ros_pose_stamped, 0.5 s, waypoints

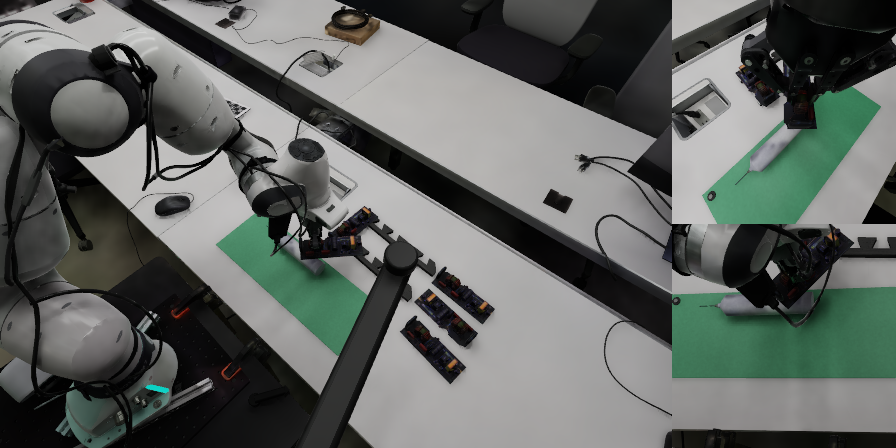R 494 -33 130, 2 1 -100, -68 -74 -2, 23. Camera 145 -435 977, 41 39 -82, 69 -73 0
pose: {position: {x: 0.4945, y: -0.0329, z: 0.1302}, orientation: {x: -0.932, y: 0.362, z: -0.009, w: 0.007}}
gripper: {position: 0.0227}

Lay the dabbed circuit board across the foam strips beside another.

pose: {position: {x: 0.6129, y: -0.1109, z: 0.1141}, orientation: {x: -0.999, y: 0.049, z: 0.004, w: 0.000}}
gripper: {position: 0.0001}
